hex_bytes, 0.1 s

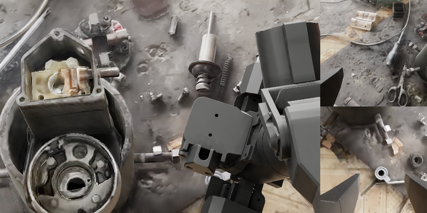R 68 903 258, -36 92 14, 31 -2 95, 46. L -320 735 197, 12 66 74, 99 -1 -16, 85. Camera 1005, 0 94 34, 100 0 0

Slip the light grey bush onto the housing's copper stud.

7F580581B8177FA7E78E5800800800800800800016
